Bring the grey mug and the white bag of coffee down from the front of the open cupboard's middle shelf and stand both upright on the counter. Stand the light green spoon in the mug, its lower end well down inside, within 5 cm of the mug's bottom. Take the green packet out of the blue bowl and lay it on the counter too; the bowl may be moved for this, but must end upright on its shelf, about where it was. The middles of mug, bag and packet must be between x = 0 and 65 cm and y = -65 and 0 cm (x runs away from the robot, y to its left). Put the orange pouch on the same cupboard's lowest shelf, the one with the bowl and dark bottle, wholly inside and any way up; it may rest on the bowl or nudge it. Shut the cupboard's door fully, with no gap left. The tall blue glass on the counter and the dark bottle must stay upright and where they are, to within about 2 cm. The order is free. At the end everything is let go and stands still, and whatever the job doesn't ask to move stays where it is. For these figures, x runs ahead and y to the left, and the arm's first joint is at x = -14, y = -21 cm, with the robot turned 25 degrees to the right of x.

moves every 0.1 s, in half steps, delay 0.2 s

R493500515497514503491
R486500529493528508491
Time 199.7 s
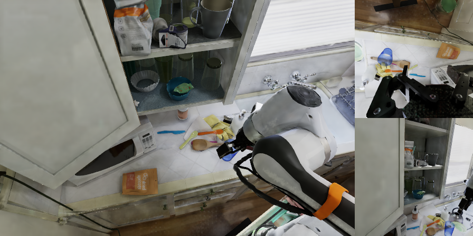C556 R549664319479597507408482464088e619592207

R474498553489550515493
R465498575485568520500
R459496592480580521500
R456496601478586522500
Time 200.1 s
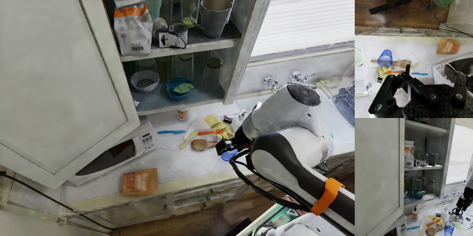C556 R548664320476597507406479474079e618591208

R453496604478588522500
R450496606477588524500
R451496604477590524500
R451496604477590524500
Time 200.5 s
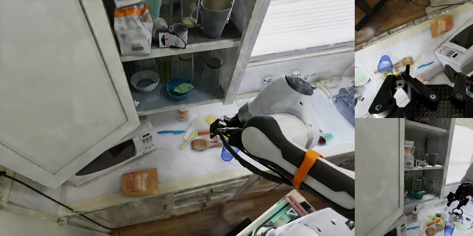C556 R542664334467594511409465521079e609584216

R451494604475588525500
R450494606476586528500
R450492608475582530500
R447492609475580532500
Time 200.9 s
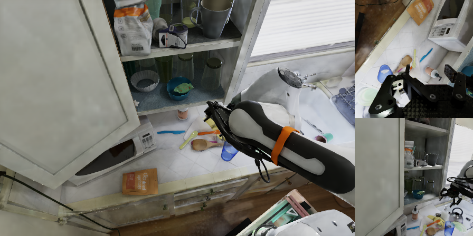C556 R536663347461591517432459561079e601579226

R445490610474576535500
R444488612475572538500
R443486616474568542500
R443484616475566544500
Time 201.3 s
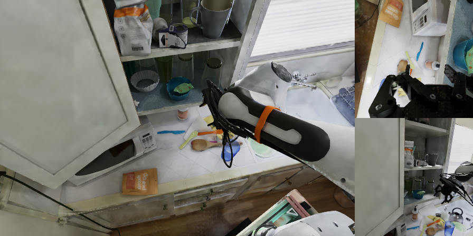C556 R530663359456587523463459584079e595576236

R442484618474562546500
R440482617476560547500
R438482617476558547500
R436482616477558549500
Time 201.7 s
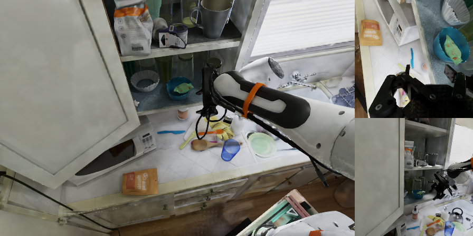C556 R522660376445578530506468595079e591575250

R443484603479552544500
R448486592483546539500
R464488564487532525500
R475488542493520515500
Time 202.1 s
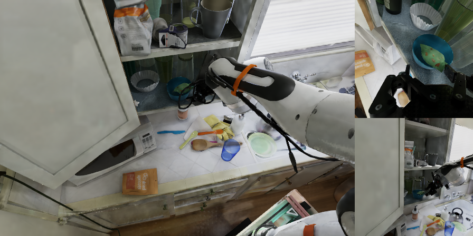C556 R515659390437568538537483591079e587575261

R484488524497510509500
R489486515498508506500
R490488511498506506500
R491490510499506504500
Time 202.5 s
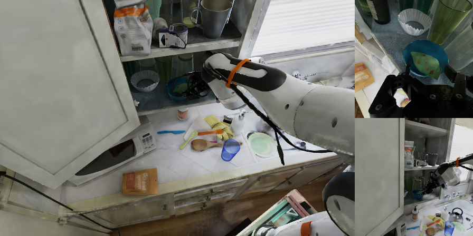C556 R512659396436565541545489588079e585576266

R491494508
R494498506
R497500503
hold
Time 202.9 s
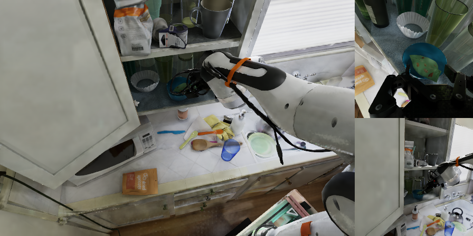C556 R511657396436565542547490587079e584576266

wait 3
R497502503
R492502506499498497500
R492504506
R487506506
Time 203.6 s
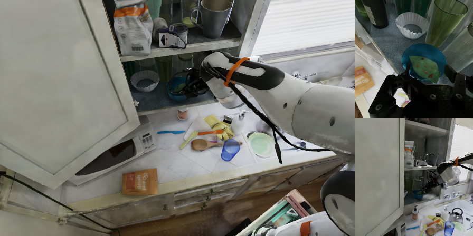C556 R511657397436564542548490587079e584576267

R487508508
R489508507
R489508509498498493500
R489508509498498493500
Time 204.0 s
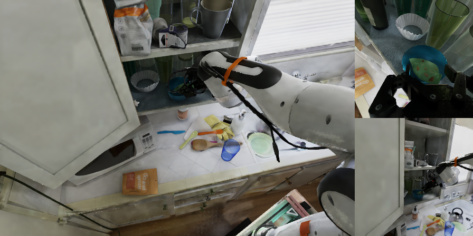C556 R509657398436564542548491587079e583577268

R491506508498498493500
R489508509498496493500
R489510509498496493500
R491510508498496493500
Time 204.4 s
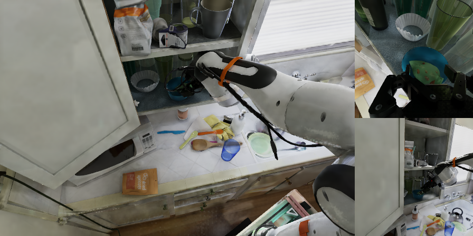C556 R507658399437566541548491588079e583577270

R492512506498498493500
R492516506497498495500
R494514504
R497516503
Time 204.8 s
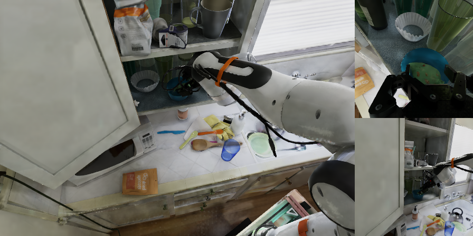C556 R505659400437567540547492588079e582578272

R499518504
R501518503
R499518502
R500520500
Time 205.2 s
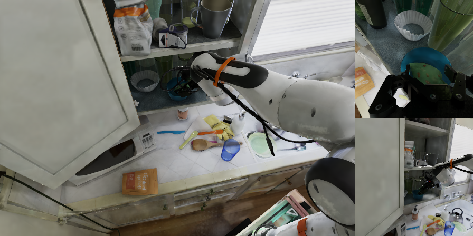C556 R504661400437567539547492588079e581578273

R500516500
R500512500
R500508500
R501504498503496497500
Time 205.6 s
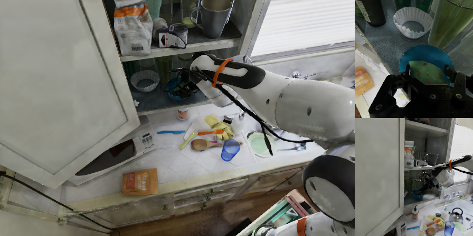C556 R505664401438568539547493588079e581579274

R501502498503496497500
R501502498503496497500
R501502498503496497500
hold
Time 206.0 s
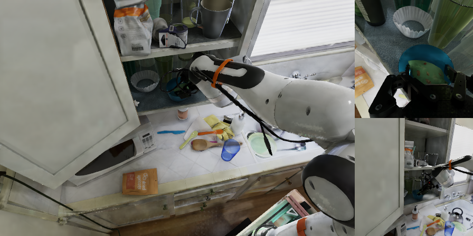C556 R504664401438568539547492588079e580579274

hold
hold
hold
hold
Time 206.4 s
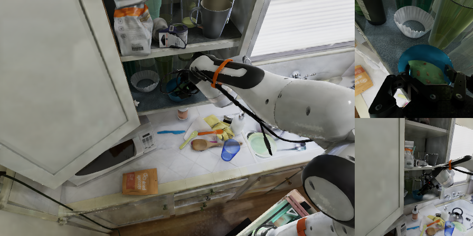C556 R504664401438568539546491588079e580579274

hold
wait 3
R501502498500500500460
R501502498500500500460
R501502498500500500460
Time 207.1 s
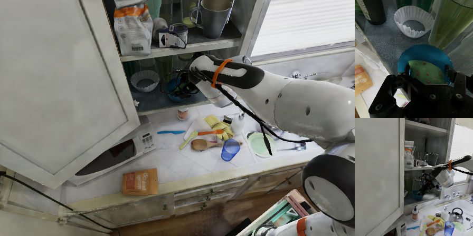C556 R504664401438568539546491588077e580579274

R501502498500500500460
R499502496500500500460
R499502496498498499460
R499502496497498501460
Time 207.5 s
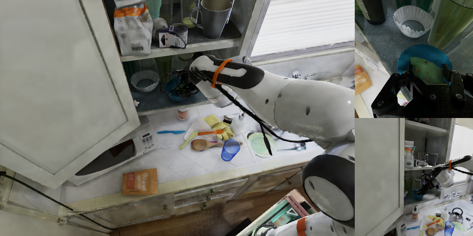C556 R505664401439568540546490588067e580579274

R499502496
R499502496
R499502496
R499502496
R499502496
R499502496
R499502496
R499502496
hold
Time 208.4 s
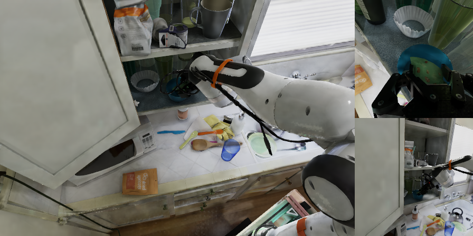C556 R505664401438568540546490588066e580579274

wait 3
R498484499503502505490
R498468499506502513490
R496452501512506521490
R497436501518508527490
R499426502524510529490
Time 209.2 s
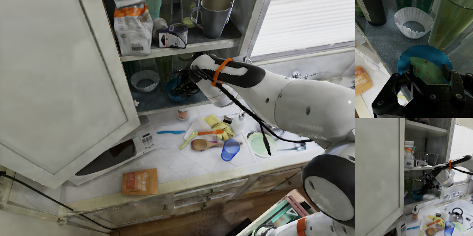C556 R504664401437567539546491588065e580579274

R504424499527512532490
R509430499526512530490
R511438497525512527490
R511444497522508522490
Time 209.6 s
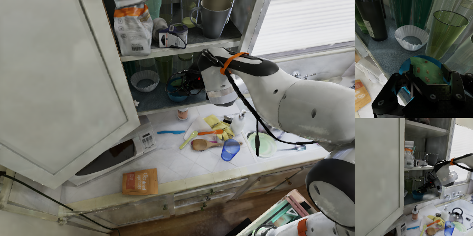C556 R502656402428551547551491586065e581578272

R513448498520508521490
R521454492516506516490
R528460486510504514490
R545468460503502509490
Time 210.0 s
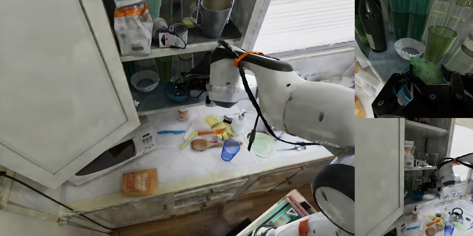C556 R502651401425537554555490583065e582577270

R561472438496500507490
R579476413491498503490
R590478393486496504490
R588490386482494498490
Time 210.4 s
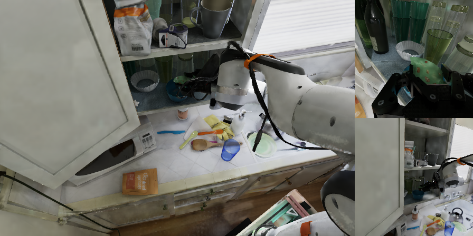C556 R506649398423534554554491583065e585576265

R583500384480494496490
R560528396480492485490
R541548408480490479490
R522578415479488468490
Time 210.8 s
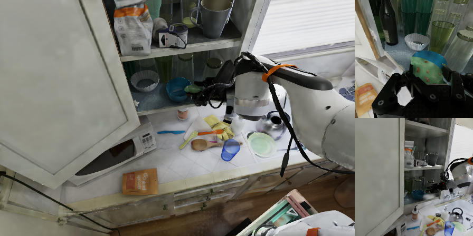C556 R517650384421540547550496586065e591574253

R511600422478484459490
R506618424478482453490
R506626432479484449490
R507636446483484450490
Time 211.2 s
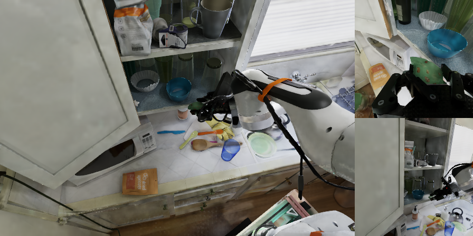C556 R519662372424554536542499591065e592574247

R509644459487484451490
R509652472489484456490
R510658482492484460490
R509666492495484465490
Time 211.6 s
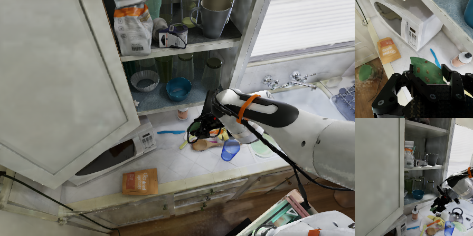C556 R519685357438576517527500596065e589575252

R505674497499482466490
R503678503502478469490
R499678508503476472490
R496666511504476480490
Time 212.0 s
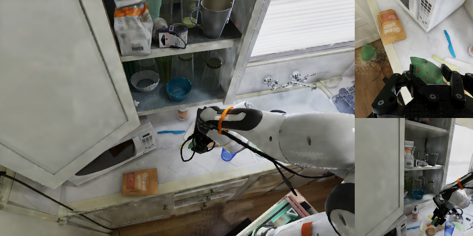C556 R522711350451587507517502598065e582577266

R496656513504476487490
R498628512506480502490
R500604513506484513490
R506576515508488521490
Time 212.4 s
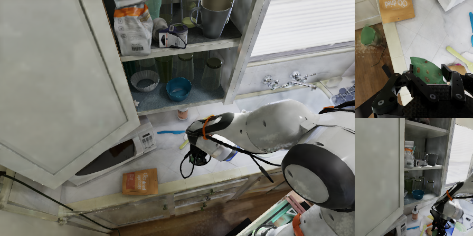C556 R523736345460592498504504600065e575584284

R510558516510492528490
R504544518509494524490
R499536521507496517490
R494530523507498511490
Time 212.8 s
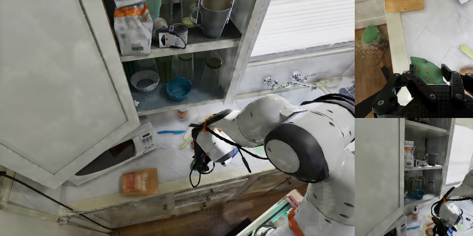C556 R525749342452587495496503600065e574592297

R488528523506500506490
R486518523505502504490
R490510524
R494502525
